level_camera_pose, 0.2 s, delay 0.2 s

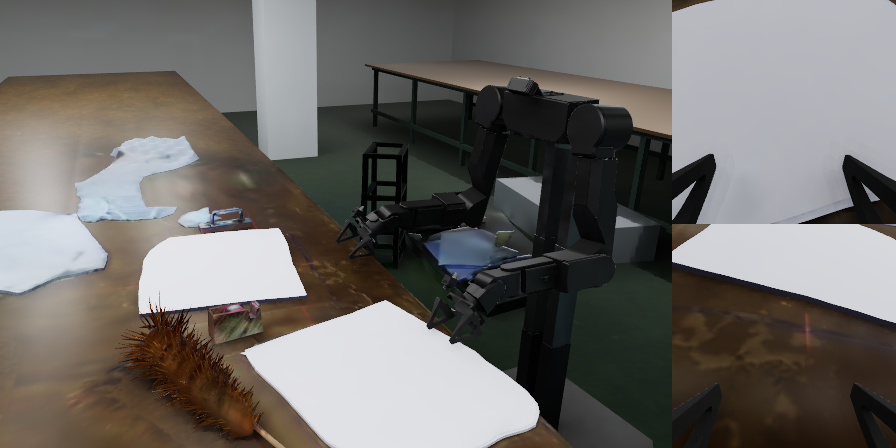R 32 733 1788, -81 52 -26, -39 -16 91, 99. L 258 753 1297, -74 55 -39, -39 14 91, 99. Base. Camera 787, 0 34 94, 100 0 0
R508683697419552474461484591099 L565688574426555461461514591099 B500500500

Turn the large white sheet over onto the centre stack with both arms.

B509517502
